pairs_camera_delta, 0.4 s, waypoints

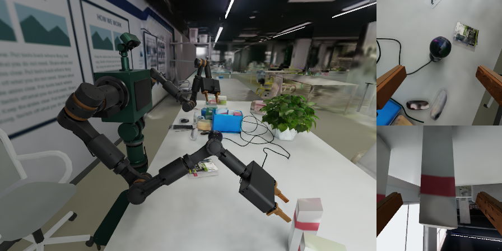R 293 250 554, 75 65 -10, 39 -32 86, 72. L 161 -169 1221, 11 96 -27, -87 -4 -49, 72. Camera 567, 0 -94 -34

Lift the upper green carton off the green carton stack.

R: position x=+0 y=+0 z=+0 grip=+1 | L: position x=+29 y=-18 z=+281 rotation rx=+1.8 ry=-35.9 rz=-13.6 grip=-1
